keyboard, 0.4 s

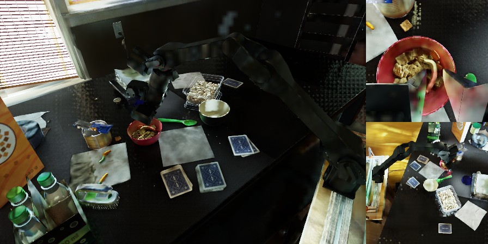R -149 429 590, -41 91 12, 25 -1 97, 21. Camera 503, -3 61 79, 100 6 0

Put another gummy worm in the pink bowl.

> a39 f2 s74 q17 j5 z7
